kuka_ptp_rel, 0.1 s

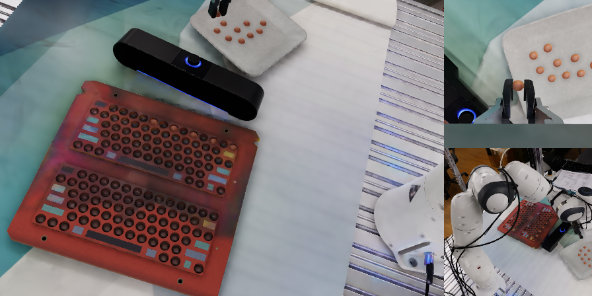R joints -11 19 -16 -126 9 144 53, 500 -253 99, 1 1 -100, -67 -74 -2, 14. Camera 385 415 733, 1 -50 -87, -93 -31 18

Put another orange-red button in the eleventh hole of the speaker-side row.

PTP_REL {A1 1.21, A2 -0.16, A3 0.36, A4 -0.16, A5 -0.12, A6 -0.04, A7 2.57}
GRIP(9.2)
